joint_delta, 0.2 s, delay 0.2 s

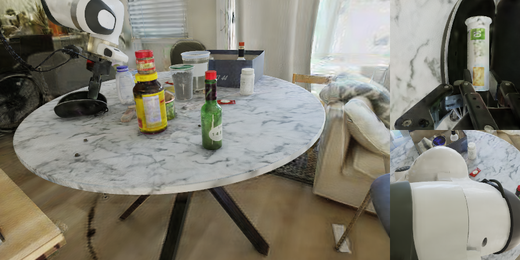R joints 138 -36 -133 -124 -21 125 55, 442 83 28, -40 12 -91, 54 84 -12, 27. Camera 85 -659 280, 70 56 -44, 61 -79 -5

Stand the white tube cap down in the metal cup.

R497508507477503517512473
